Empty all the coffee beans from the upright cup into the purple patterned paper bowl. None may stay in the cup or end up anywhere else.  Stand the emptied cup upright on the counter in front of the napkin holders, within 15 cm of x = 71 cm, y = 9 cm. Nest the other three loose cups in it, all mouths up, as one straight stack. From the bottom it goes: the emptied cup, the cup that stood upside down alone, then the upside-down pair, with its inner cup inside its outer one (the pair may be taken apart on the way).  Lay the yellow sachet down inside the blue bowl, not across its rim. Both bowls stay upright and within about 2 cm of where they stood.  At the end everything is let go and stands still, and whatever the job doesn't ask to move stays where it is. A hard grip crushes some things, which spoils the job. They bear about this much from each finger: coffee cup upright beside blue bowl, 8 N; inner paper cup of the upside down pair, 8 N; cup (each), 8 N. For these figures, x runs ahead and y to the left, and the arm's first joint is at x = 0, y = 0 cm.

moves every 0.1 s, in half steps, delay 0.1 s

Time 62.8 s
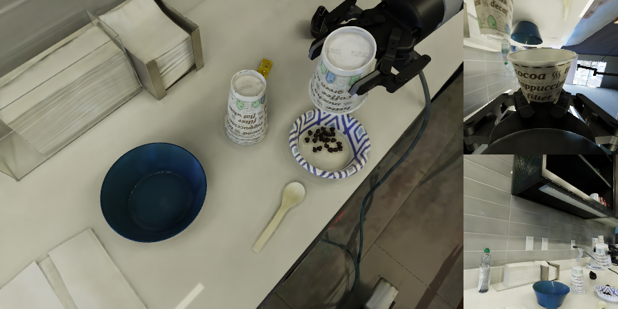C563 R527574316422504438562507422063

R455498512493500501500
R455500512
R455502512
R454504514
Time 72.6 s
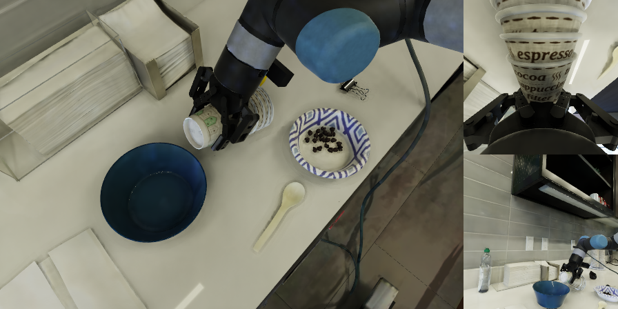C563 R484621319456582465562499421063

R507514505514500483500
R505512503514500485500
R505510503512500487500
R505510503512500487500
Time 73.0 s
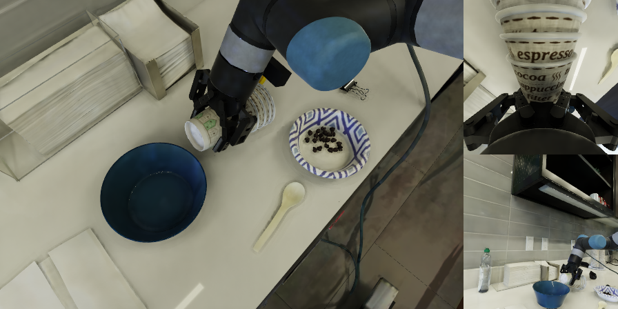C563 R485623319462587469562499421063

R504508502512500487500
R504506502512500487500
R504506502511500488500
R504504502511500488500
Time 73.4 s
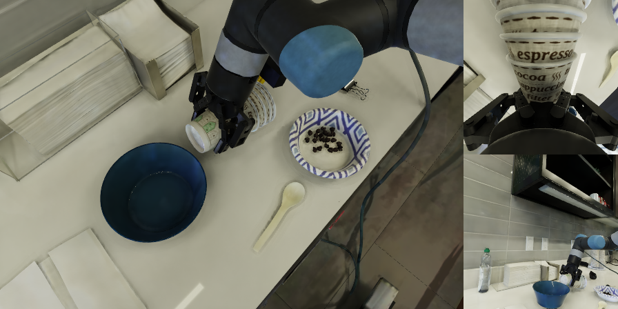C563 R485624320467590473562500422063

R504504502511502488500
R504504502509502489500
R504502502508502491500
R505500503512500484500
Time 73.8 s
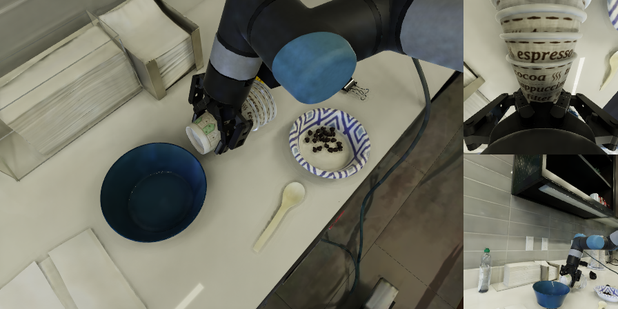C563 R486625320471593477562499421063

R508496503519500479500
R507494505520500475500
R508490506525500471500
R508488509528500468500
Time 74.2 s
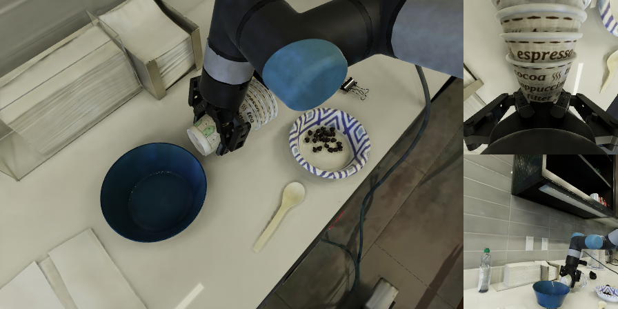C563 R486626320480596482562499421063

R507486508523500475500
R504488507517500483500
R502488506511500491500
R500488506507502496500
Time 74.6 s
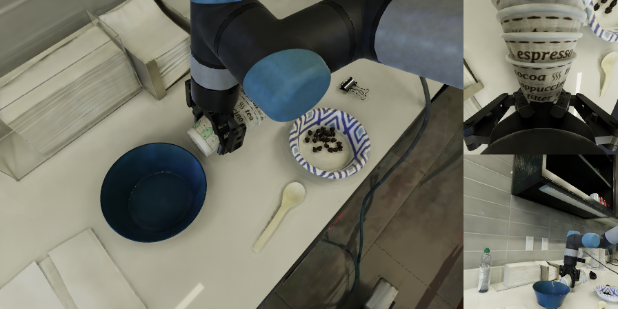C563 R487626320490599490562499422063

R500490506
R500490506
R500490503
R500494503
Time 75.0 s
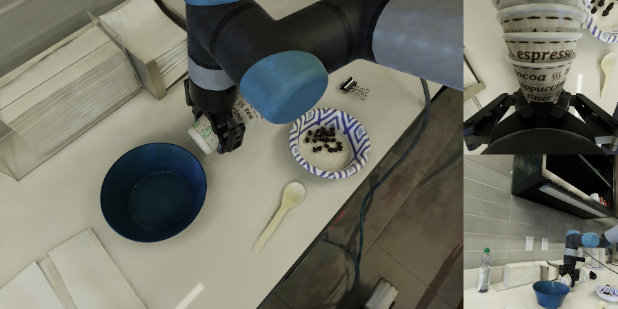C563 R487625321490599492561500421063

R500496500
hold
hold
hold
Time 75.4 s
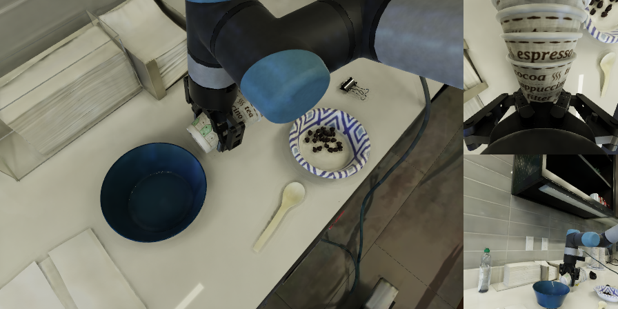C563 R487624321490599493561500421063

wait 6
R498496501507488505500
R497490503513476512500
R493482504521466519500
R490476506527458525500
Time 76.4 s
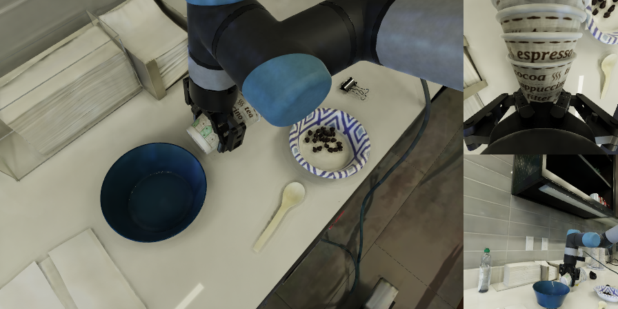C563 R487624321488599495566504425063

R488472508531454526500
R488470508532452528500
R489470509533450529500
R489468509533450529500
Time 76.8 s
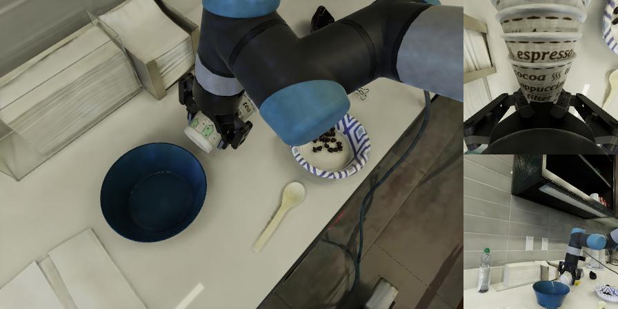C563 R485621321477597503578520441063

R489468509533450529500
R489470509533450529500
R488472508533450529500
R488474508533450529500
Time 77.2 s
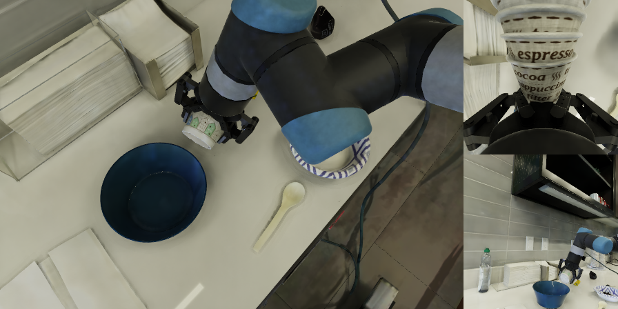C563 R484618322464593509585537462063

R490478506533450529500
R491480508535450531500
R491482508535450531500
R489486509535452531500
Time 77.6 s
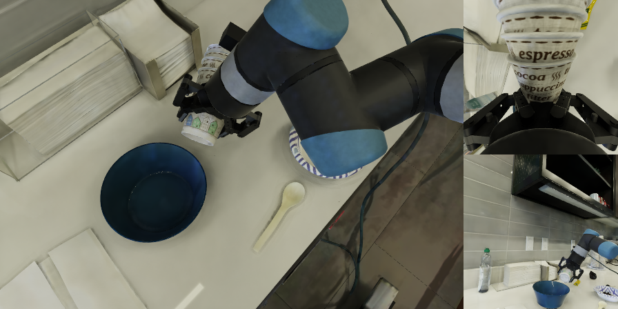C563 R482616322450586512585551486063

R489488509533452529500
R489490509535452528500
R491494508533450529500
R491496508533450529500
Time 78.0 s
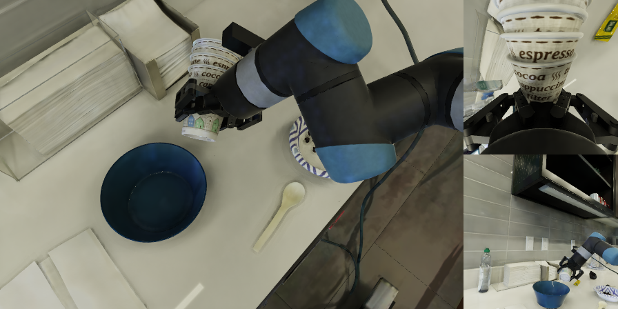C563 R481614323437577512578562511063

R491498508533450529500
R491500508533450529500
R491502508533450529500
R489502509533450529500
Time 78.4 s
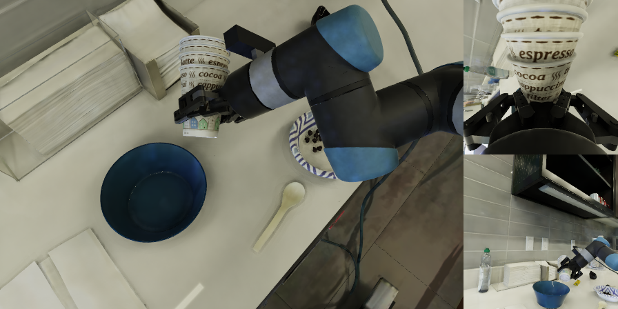C563 R479614323426567507565567536063

R489504509533450529500
R489506509533450529500
R489506509533452529500
R491506511533452529500
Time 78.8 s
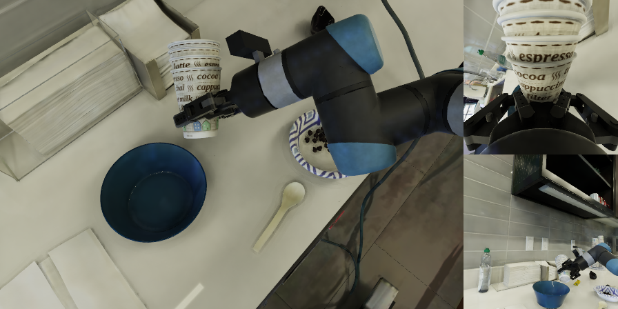C563 R478615323418557499547568557063

R491508511533452529500
R489508512533450529500
R489508512533450529500
R489508512532450531500
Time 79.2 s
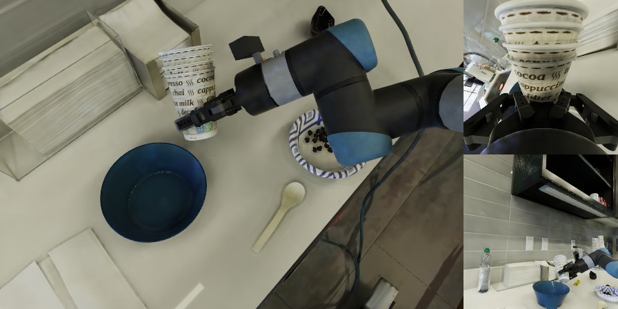C563 R476616324413548488525563574063

R489508512532450531500
R489510512532452531500
R491510513532452531500
R489512512533452529500
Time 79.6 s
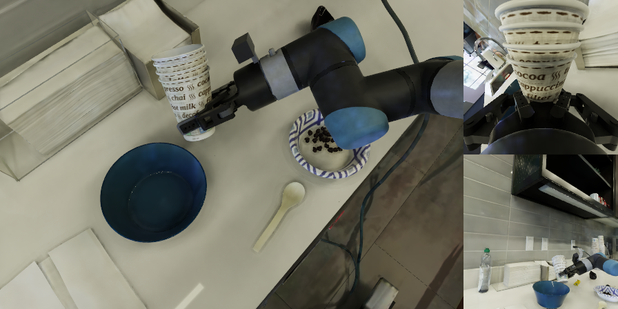C563 R475617324412539475500554584063

R489512512533452529500
R489512512533450529500
R489512512532450531500
R488514510532450531500
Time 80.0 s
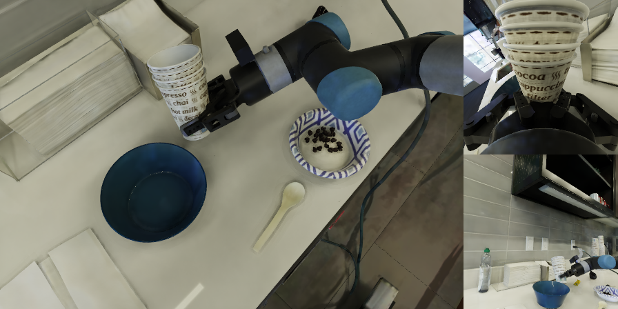C563 R474619326414533462476541588063

R488514508532450531500
R488514508532450531500
R487516506532450531500
R488516505532450528500
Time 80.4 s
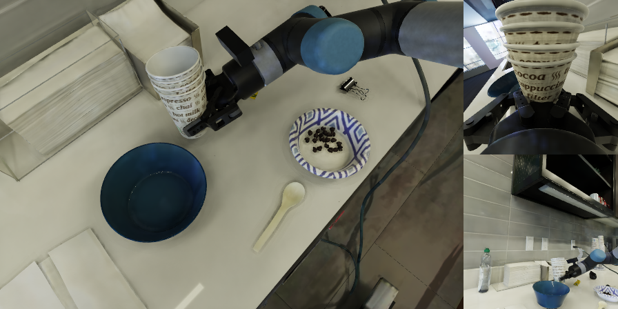C563 R472621327419529448454525585063

R490512504524462522500
R493514504520470517500
R494514502515476514500
R497516503512482511500
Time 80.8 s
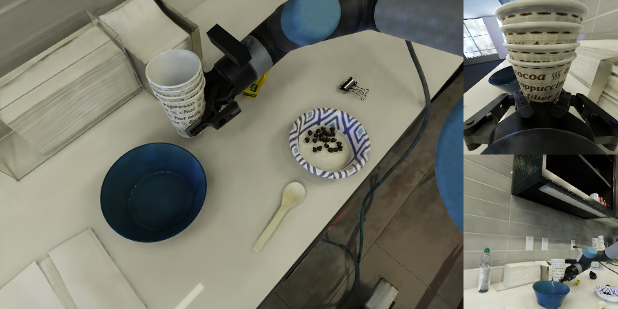C563 R471622327426527439439511579063

R497516503509484508500
R497516503508486506500
R497516503507488505500
R496514501507490505500
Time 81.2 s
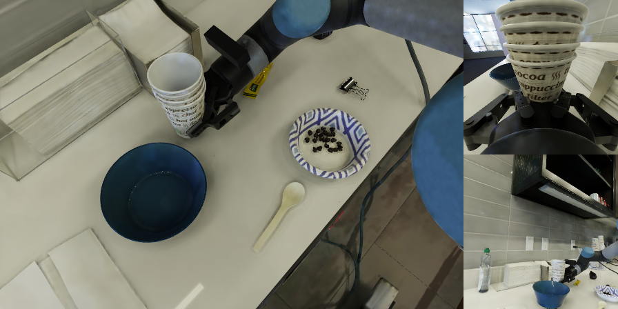C563 R471624327429527435434506575063

R496514501505492503500
R497512500504494505500
R498512501503494503500
R498512501
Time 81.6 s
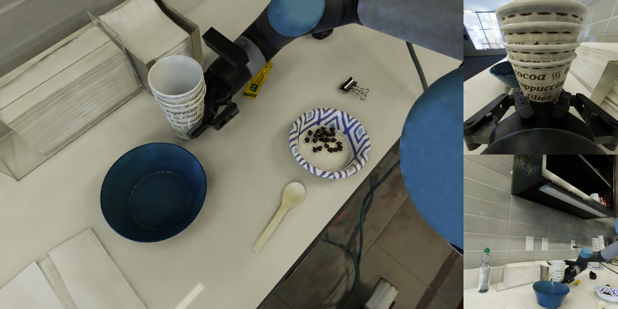C563 R471625327430527434432503573063

R498512501
R498512501503496500500
R498510501
R498510501504496502500
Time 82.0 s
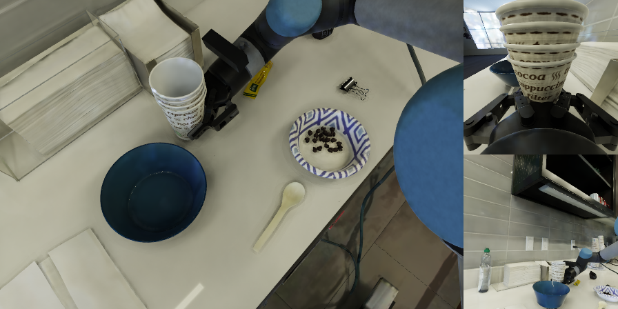C563 R471626327431527433431503572063

R498510501
R498510501
R498512501503496503500
R498510501
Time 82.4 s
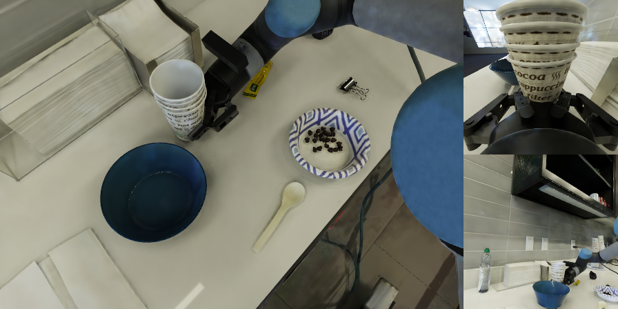C563 R471627327431527433430501572063

R498510501
R498506501
R498504501
R498504501
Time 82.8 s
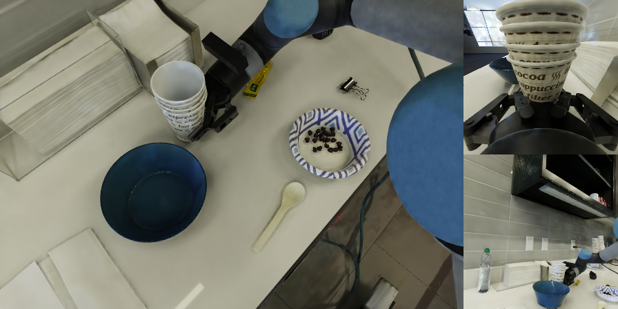C563 R471628327432527432430500571063

hold
hold
hold
hold
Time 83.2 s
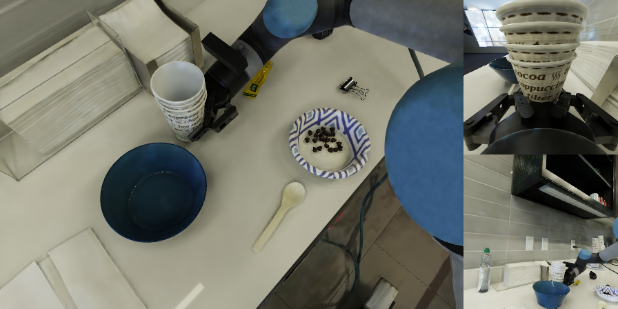C563 R470628328432527432429500571063

hold
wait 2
R500500500500500500522
R500500500500500500522
R500500500500500500522
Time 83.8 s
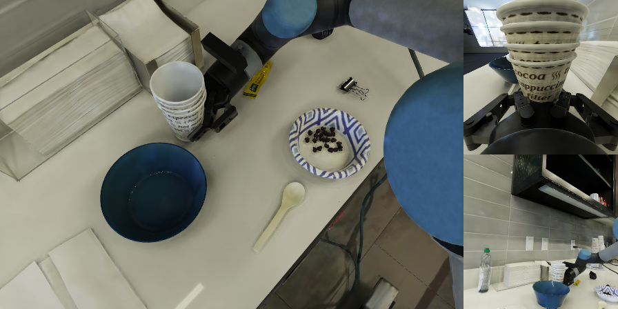C563 R470628328432527432429500571063

R500500500500500500522
R500500500500500500514
hold
hold
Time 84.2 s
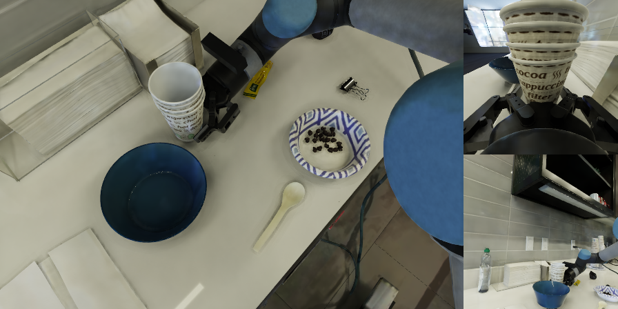C563 R470628328432527432429500571085

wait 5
R509496508
R516490515
R524486524
R529484530
R526486527
R528486529
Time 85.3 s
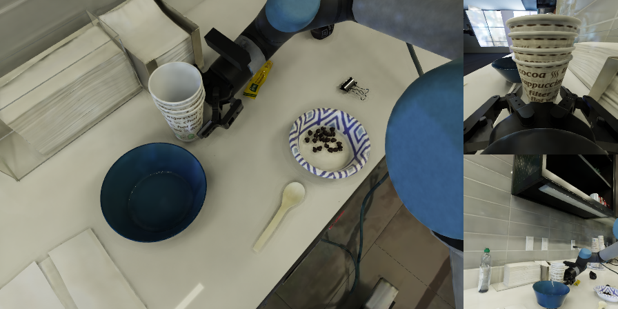C563 R473627330432527432429500571085

R531486529502500499500
R533484532
R534482534
R536482535
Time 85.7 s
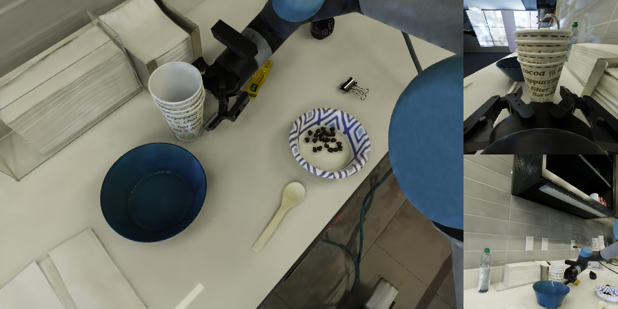C563 R476625333432528432429500570085

R536484535506498495500
R537484534512496492500
R539486535516496488500
R536486532518496487500
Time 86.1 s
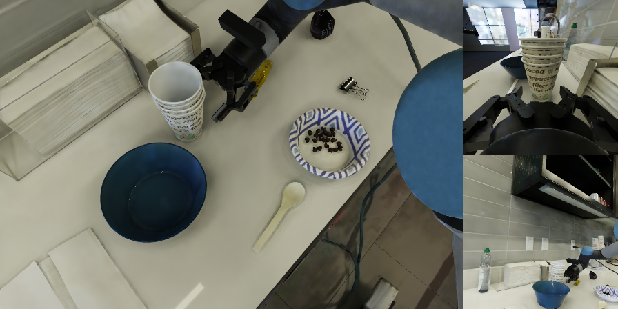C563 R480624337434531432428500570085

R536484532525494483500
R537482534530492479500
R535484531530492479500
R537484531533492477500
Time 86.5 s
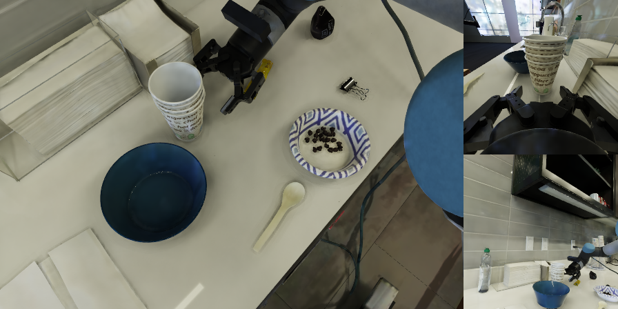C563 R484623340439543433426498567085

R537484531537492476500
R535484528533494477500
R535484528536492477500
R535484528536492474500
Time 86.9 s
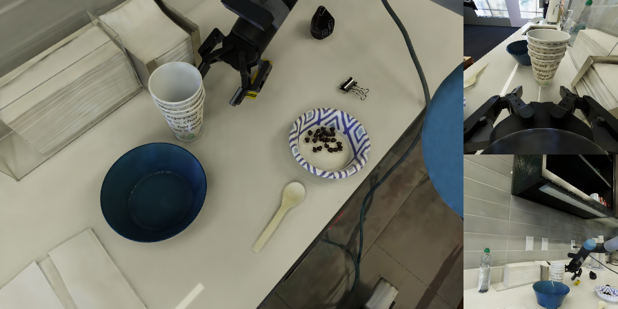C563 R488622344446557438423497564085

R532486525533492477500
R534484527534492476500
R535484528536490474500
R532484525533492477500
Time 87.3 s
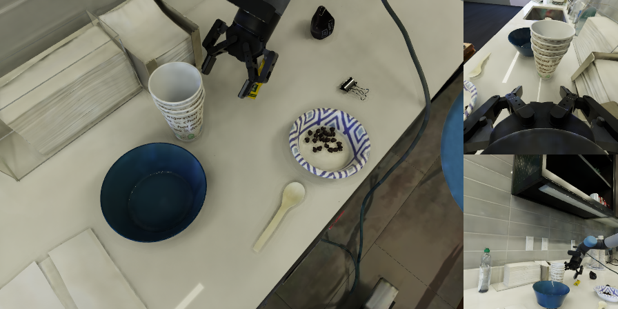C563 R492621347455571446421496561085

R534484527534490476500
R535484525537490476500
R531486523533492477500
R532484525536492477500
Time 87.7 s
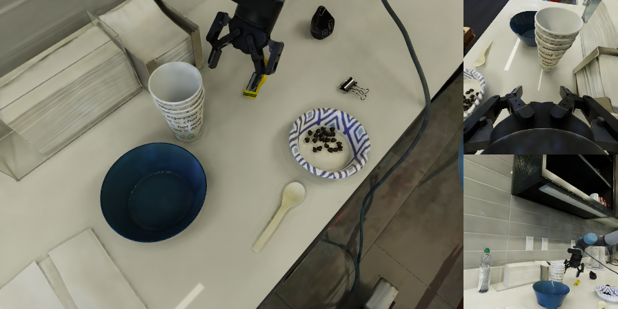C563 R496620351465582455418496557085

R532484525533492477500
R532484525533492477500
R531484523531492478500
R530486522530492479500
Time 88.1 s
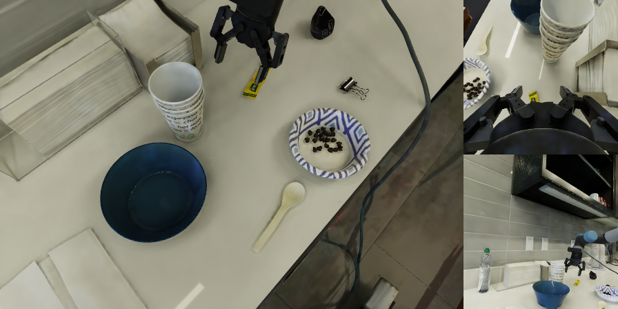C563 R500619354474590466415496553085

R527486519528492481500
R524486519525494483500
R519488513521494487500
R518488511519496489500
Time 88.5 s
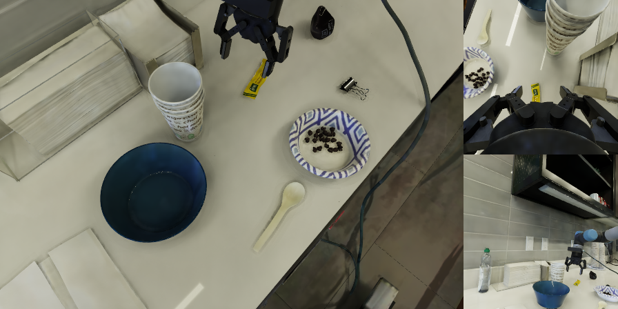C563 R503618357483595475414497550085

R516488510516496488500
R515490511516496488500
R513490509515496490500
R513490509513496491500
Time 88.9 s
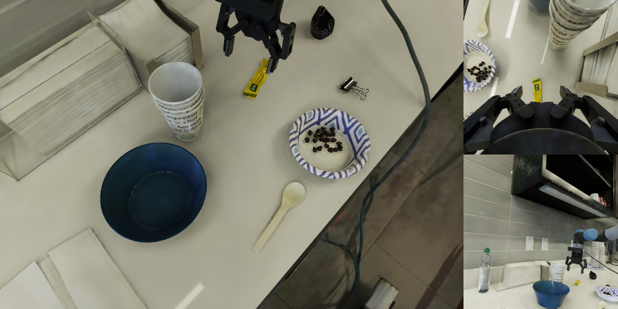C563 R505617358488597482413498548085

R512490508513496491500
R511490506512498492500
R511490506512498492500
R510490505510498494500
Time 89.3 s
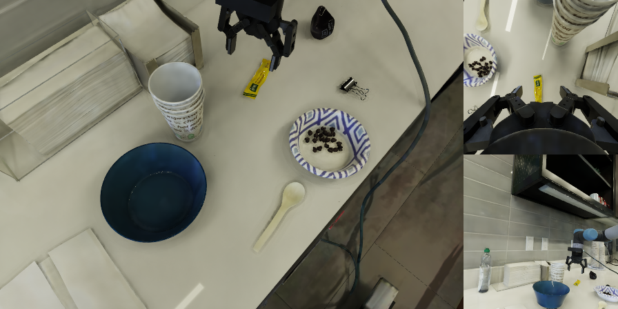C563 R507617359491599486412499547085

R510490505509498495500
R508492503509498495500
R508492503509498495500
R507492502509498495500
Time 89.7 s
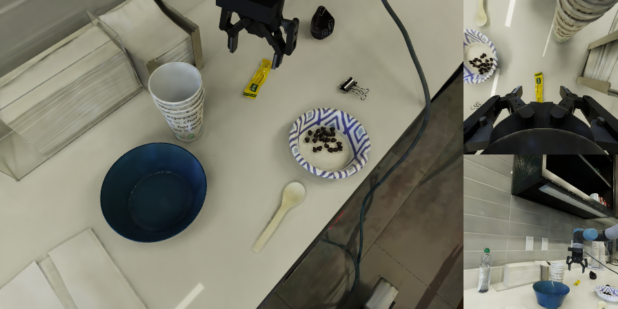C563 R508616360494599490411499546085

R505492503507498496500
R505492503507498496500
R505492503507498496500
R508492503507498496500
